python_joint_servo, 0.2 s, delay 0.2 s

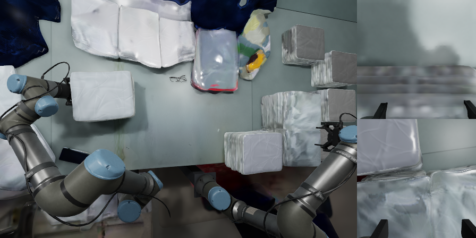R joints -131 -106 -64 -100 88 -124, 359 -753 388, 0 0 -100, 99 -13 0, 87. L joints -47 -128 -80 -82 68 -47, 610 505 60, 4 -47 -88, 100 8 0, 88. Camera 453 196 1081, 1 -23 -97, -1 -97 23
right.servo_j([-2.291, -1.844, -1.125, -1.744, 1.542, -2.171])
right.gripper.move(0.087)
left.servo_j([-0.813, -2.240, -1.397, -1.431, 1.187, -0.820])
left.gripper.move(0.088)

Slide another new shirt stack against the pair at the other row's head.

right.gripper.move(0.088)
left.servo_j([-0.933, -2.197, -1.465, -1.402, 1.191, -0.820])
